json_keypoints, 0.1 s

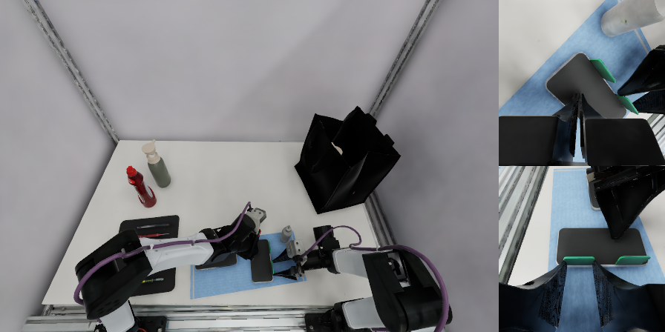R 163 -125 33, -5 97 -24, 100 5 1, 37. L 224 -64 27, 33 -58 -75, -56 -76 34, 0. Camera -49 -19 842, 62 -3 -79, -2 -100 2
{"right": {"points": [168.8, -241.8, 62.0, 135.0, -126.8, 33.1, 191.7, -124.1, 33.5]}, "left": {"points": [184.5, 5.5, 117.0, 218.9, -71.2, 30.7, 230.1, -56.1, 24.0]}}

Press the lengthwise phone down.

{"right": {"points": [163.5, -245.2, 56.9, 149.6, -131.5, 19.8, 169.5, -131.1, 18.8]}, "left": {"points": [179.6, 13.0, 106.8, 210.1, -57.5, 14.1, 221.1, -41.9, 7.9]}}
